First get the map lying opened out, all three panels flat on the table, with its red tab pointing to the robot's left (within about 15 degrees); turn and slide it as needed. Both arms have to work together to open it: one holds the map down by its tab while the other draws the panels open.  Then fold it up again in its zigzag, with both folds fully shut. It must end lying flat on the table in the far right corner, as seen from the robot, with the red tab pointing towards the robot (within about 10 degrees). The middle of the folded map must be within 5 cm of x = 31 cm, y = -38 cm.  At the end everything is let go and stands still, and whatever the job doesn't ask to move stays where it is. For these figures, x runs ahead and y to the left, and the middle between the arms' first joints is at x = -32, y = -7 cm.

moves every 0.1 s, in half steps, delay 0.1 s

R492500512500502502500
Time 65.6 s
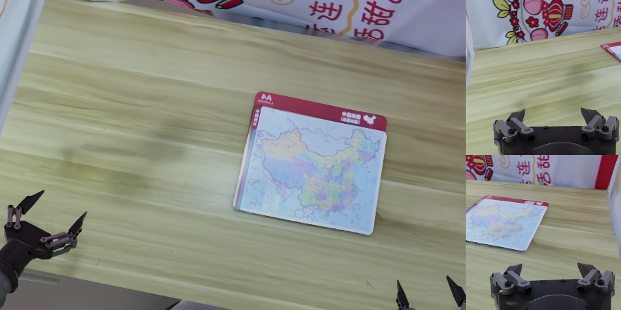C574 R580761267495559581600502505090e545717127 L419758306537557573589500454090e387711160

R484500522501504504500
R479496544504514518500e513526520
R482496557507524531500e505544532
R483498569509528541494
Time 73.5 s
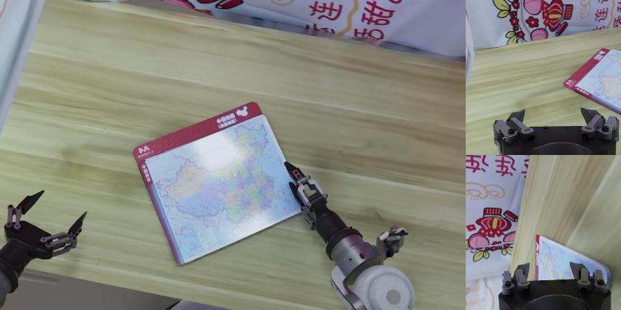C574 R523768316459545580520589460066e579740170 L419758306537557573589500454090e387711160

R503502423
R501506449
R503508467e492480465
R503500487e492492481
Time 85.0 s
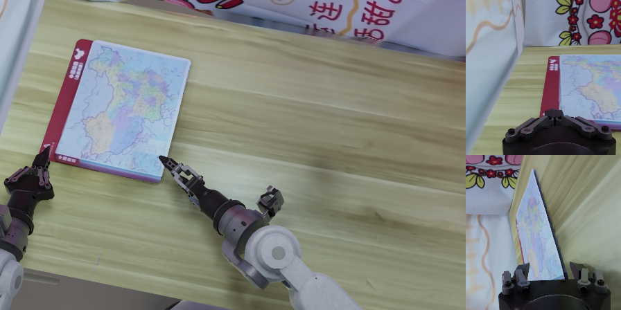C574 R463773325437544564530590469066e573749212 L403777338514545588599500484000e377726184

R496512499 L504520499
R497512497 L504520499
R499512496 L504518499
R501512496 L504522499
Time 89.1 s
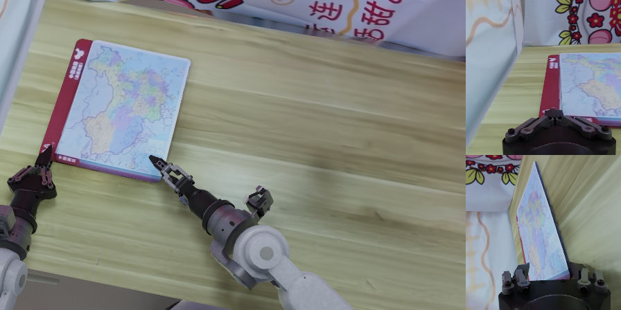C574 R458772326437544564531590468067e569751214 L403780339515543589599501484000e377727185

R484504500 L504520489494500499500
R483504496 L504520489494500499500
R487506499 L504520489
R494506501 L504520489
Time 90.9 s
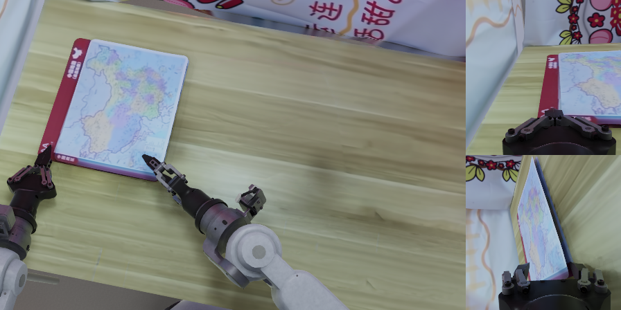C574 R455773326437543564530590469067e567751215 L402780340514543589599501484000e377727185

R493494497508506500481 L504520489
R496488493515512503481 L506520489
R491478488521518503470 L506520489
R490472494524522505480 L506520489
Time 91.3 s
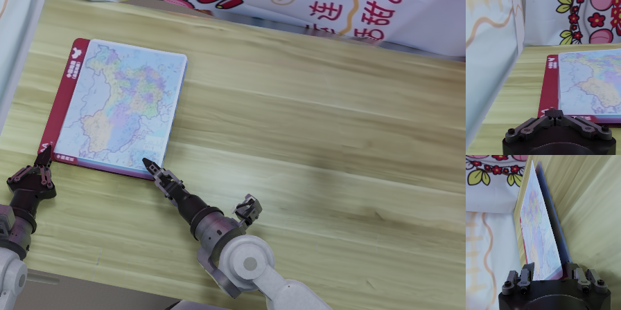C574 R455773326442539571529592474047e565752211 L402780340514543589599501484000e377727185

R486472491524516505471 L506520489
R492476493523510503480 L506520489
R496478499521504502475 L506520489
R496474501519498502484 L506520489
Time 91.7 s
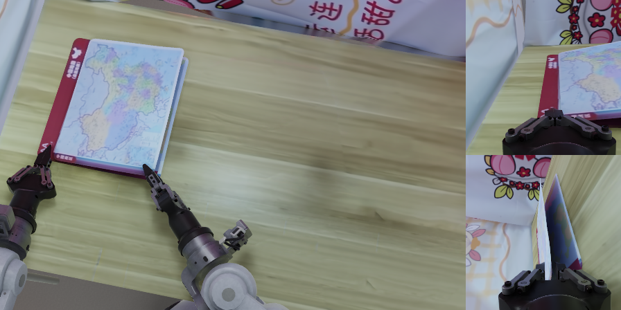C574 R453769324449525582525596487011e562754205 L402780340514543589599501484000e377727185

R503456503513498503494e516494507 L506520489
R509446502e516494509 L506520489
R517420502503502505500 L504520489
R527406500506504509500 L504520489
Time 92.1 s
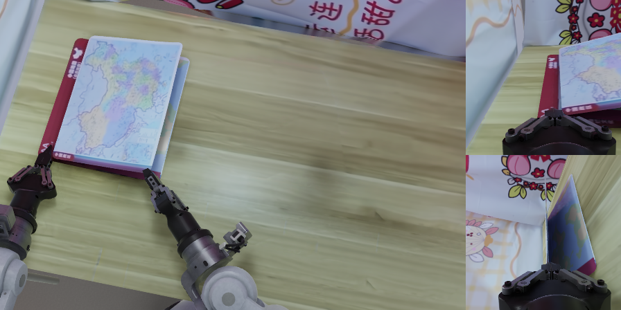C574 R453762324448519583524597493001e563754205 L403780339514543589599501484000e377727185

R548398495510512516500 L504520489
R566396493511520522500 L502520489
R585408487509522523500 L502520491
R597418485510522525500e513490421 L502518491
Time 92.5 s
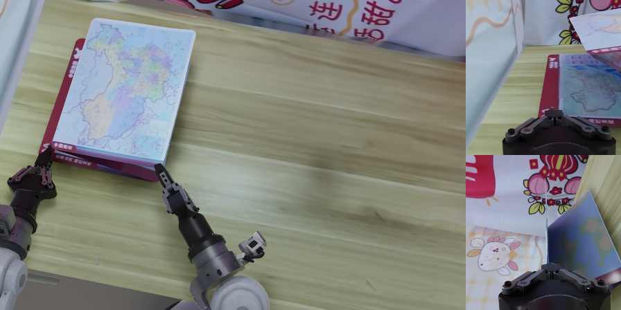C574 R463744322454510588513599496001e567752198 L403780339514543589599501484000e377727185

R607430482508520519500e516484416 L502518491
R611436482505520515500 L502518491
R615442483504520507500 L502518491
R615446483502520502500 L502520491
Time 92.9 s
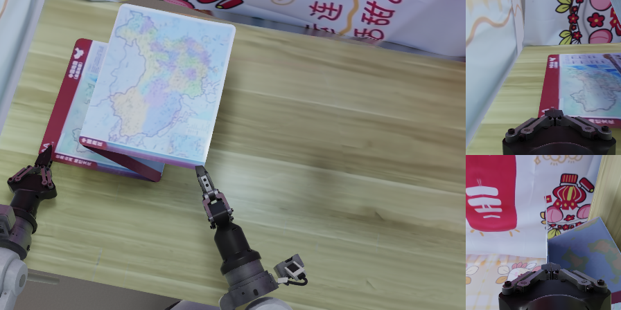C574 R482732317465501594500600499001e571748183 L403780339514543589599501484000e377727185

R618458480502518502500e537458434 L502518491
R618468478502518502499e533452425 L502518489
R620484477502518500500 L502520489
R620494477502518500499 L502520489
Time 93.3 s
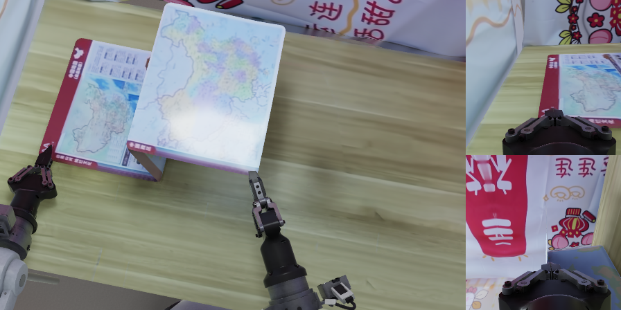C574 R505726312477500597499600499002e579739170 L403780339515543589599500484000e377727185

R618510478500520498499 L502518489
R616520478500518498499e511444430 L502518489
R610536480502518498499e497452433 L502518489
R610550480500518498499 L502518489
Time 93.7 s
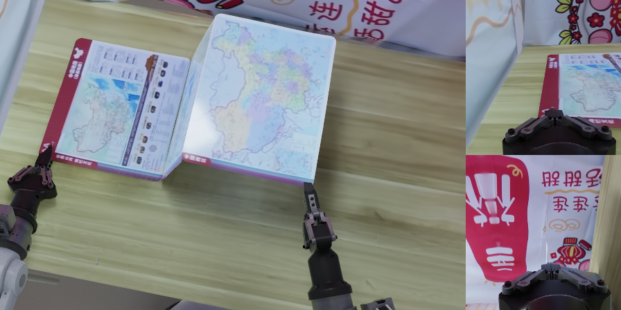C574 R528729308489500599499600500002e585727157 L403780339515543589599500484000e377727185

R600562482500514498499 L502518489
R595568483500510498499e492474465 L502518489
R586578483499506494499e492480473 L502520489
R580580484498504490499 L502518489
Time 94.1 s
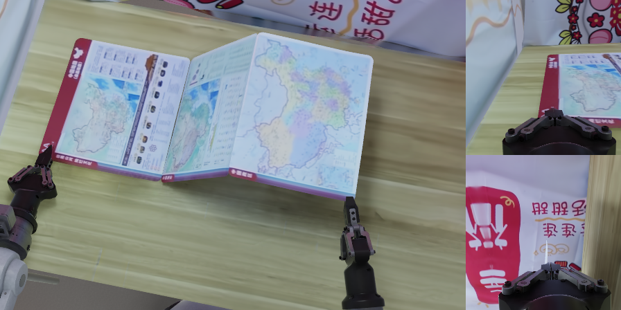C574 R547742304497500600499600500002e585720149 L403780339515543589599500484000e377727185

R565576488497502486499 L502518489
R551568491496502482499 L502518489
R534560495497500484499 L502518489
R520552498497498486498 L502520489
